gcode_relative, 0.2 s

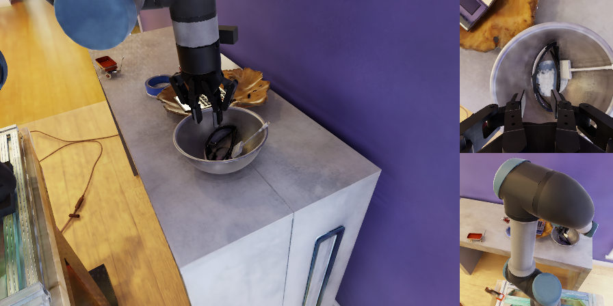R 437 -62 108, 0 0 -100, 61 -79 0, 34. Camera 223 -538 440, 37 67 -64, 85 -52 -6

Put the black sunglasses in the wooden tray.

G91 G1 X0.8 Y1.5 Z-24.6 A0.0 B0.0 C0.0 S34.4
